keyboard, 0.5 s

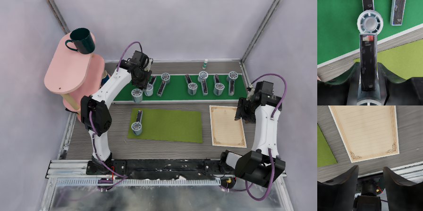R 393 781 363, 9 94 32, 96 0 -30, 43. L -103 792 576, 18 88 43, 93 -1 -37, 29. Camera 966, -2 87 49, 100 2 0

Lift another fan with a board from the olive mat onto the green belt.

L> a13 f47 w82 i2 q4 x14
